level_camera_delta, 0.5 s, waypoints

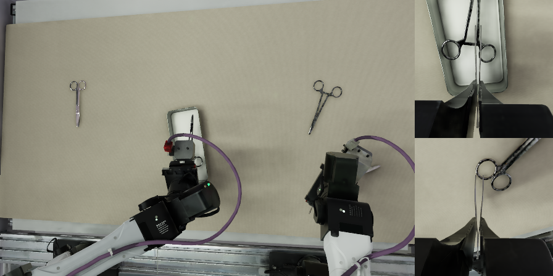R 128 814 -114, 9 99 14, 88 -1 -47, 7. L -190 808 -75, -4 85 53, 100 3 3, 5. Camera 865, -18 98 3, 98 18 0

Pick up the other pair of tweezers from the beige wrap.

R500500501501500500499 L502514501501499498495
